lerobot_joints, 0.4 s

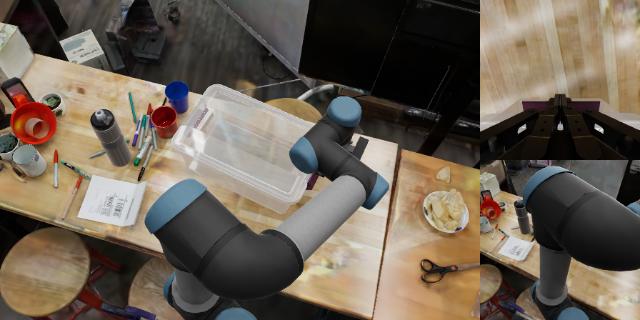R joints -209 -84 110 -116 -90 74, 499 -124 170, 0 -1 -100, -97 22 0, 1. Camera -116 -39 1270, 46 12 -88, 26 -97 0
{"j1.pos": -209.0, "j2.pos": -83.9, "j3.pos": 110.1, "j4.pos": -116.1, "j5.pos": -90.3, "j6.pos": 73.9, "grip.pos": 2}

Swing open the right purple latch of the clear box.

{"j1.pos": -209.6, "j2.pos": -82.1, "j3.pos": 112.6, "j4.pos": -119.9, "j5.pos": -90.2, "j6.pos": 73.4, "grip.pos": 1}
